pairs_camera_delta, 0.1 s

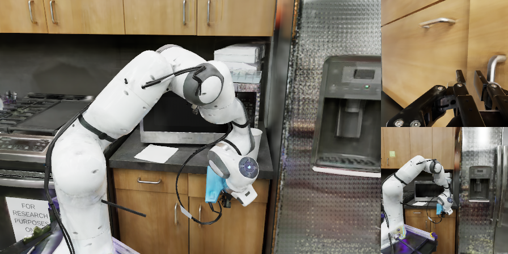R 133 286 1300, -15 47 87, 9 -87 48, 20. Camera 608, 0 -94 -35

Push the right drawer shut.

position x=+9 y=-3 z=+24 rotation rx=+1.4 ry=+0.8 rz=+0.7 grip=+1
